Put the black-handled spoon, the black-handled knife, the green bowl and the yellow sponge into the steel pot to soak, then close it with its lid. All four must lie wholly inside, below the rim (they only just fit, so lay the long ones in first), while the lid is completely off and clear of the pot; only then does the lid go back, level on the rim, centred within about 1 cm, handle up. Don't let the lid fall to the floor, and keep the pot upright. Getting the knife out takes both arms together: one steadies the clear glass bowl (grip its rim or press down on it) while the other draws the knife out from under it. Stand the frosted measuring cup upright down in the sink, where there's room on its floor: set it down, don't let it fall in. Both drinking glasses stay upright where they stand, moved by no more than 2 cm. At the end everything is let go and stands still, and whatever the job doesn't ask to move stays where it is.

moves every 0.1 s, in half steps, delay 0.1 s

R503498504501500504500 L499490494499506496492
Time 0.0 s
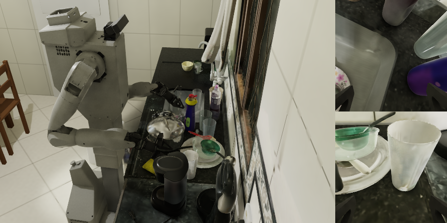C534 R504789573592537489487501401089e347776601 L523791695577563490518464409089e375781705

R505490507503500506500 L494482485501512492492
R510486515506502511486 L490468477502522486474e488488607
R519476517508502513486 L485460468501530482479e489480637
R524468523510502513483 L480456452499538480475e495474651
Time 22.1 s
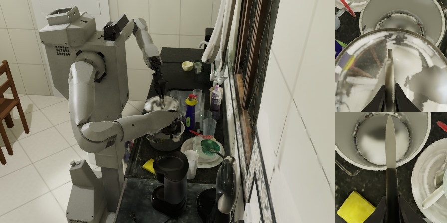C534 R503770596499586551600500502015e424702498 L488761675519581444405500468012e441694804

R494500556498474498490e548526525 L520494590
R495504559498474500490 L523494583
R487510559496472503490 L519492580
R493506556498474500490 L518492574
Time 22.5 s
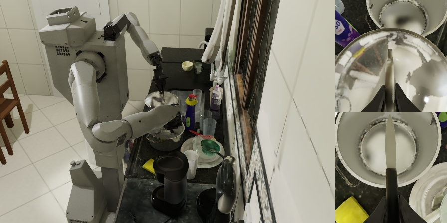C534 R502770607490587548598500520015e433706502 L490762691518581445405499468012e425686809

R495506559498472498490 L516490566
R498514563495470497490 L517490558e458460503
R496538553491478495490e551536541 L513490534e478470501
R492560540487486496490e534548537 L505494517
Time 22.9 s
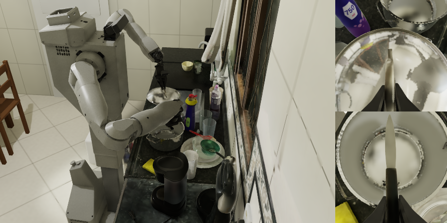C534 R500772616483588544593500536015e443708508 L492761701519581445406500467012e415681810

R489548522492494499490 L495500507
R485558510492498501490 L500496500
R495554507493500497490 L506492497
R503550504493502495490 L506492499
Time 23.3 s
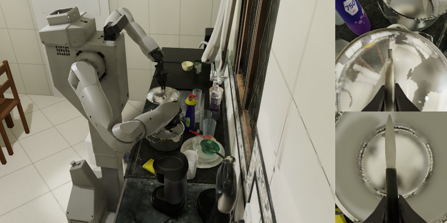C534 R499783621483592536590500543015e448716513 L492762704519581445406500467012e414679810

R497540509e496536515 L504492499
R495538507496500501490e492538513 L504494499
R491538505
R488532504496500501490
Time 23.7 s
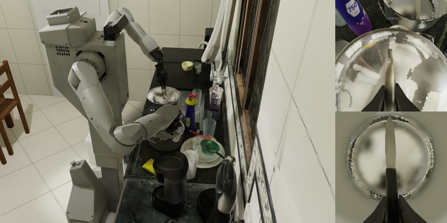C534 R500789622486593534591498542015e448720515 L492761704520581445406500467012e414678810

R496520503
R500516502
R500514502
R500516502e493520507
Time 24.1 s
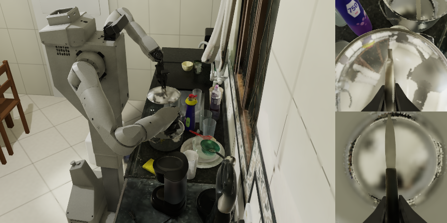C534 R499795623485593532591500542015e447723516 L492761704520581445406501467012e414678810

R498518502e493522507
R494516503
R494510501
hold
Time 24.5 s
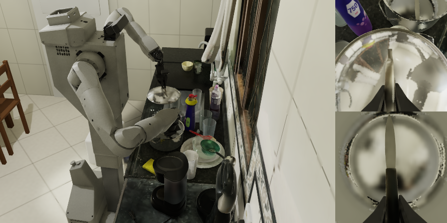C534 R498797623485594532591500542015e447725517 L492761704520581445406501467012e414678810

hold
hold
R500504500496500499490
R500510500
R500518500491500497490
